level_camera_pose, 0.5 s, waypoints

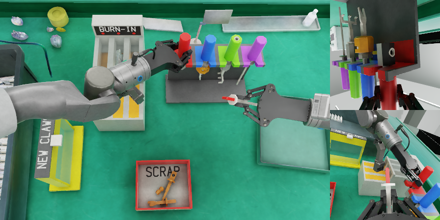R 169 550 246, -96 14 23, 16 -40 90, 8. L 61 602 410, 71 34 61, -65 0 76, 26. Camera 838, 2 93 38, 100 -2 0
R542637312404514523516460590008 L515650353571534561435500576026

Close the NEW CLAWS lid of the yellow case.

R549641320421544543511441580000 L515651347571534561435500576000
